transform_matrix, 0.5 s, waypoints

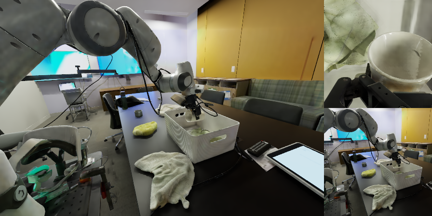R 769 243 153, 28 6 -96, 6 100 8, 77. Camera 309 -341 445, 36 88 -30, 92 -39 -5
matrix: -0.958 0.064 0.278 0.769 0.083 0.995 0.055 0.243 -0.273 0.076 -0.959 0.153; gripper: 0.077

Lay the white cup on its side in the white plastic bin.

matrix: -0.954 0.077 0.291 0.770 0.092 0.995 0.041 0.246 -0.287 0.066 -0.956 0.067; gripper: 0.037
